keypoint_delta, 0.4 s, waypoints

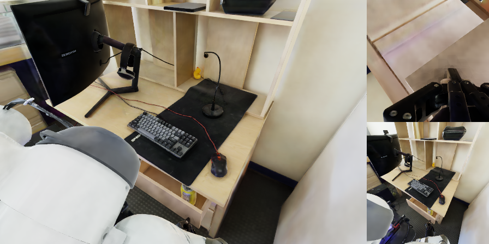R 23 774 309, 1 49 87, -68 -64 36, 0. Camera 631, 0 63 77, 100 -1 0

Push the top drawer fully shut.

R529516548519476513512470514
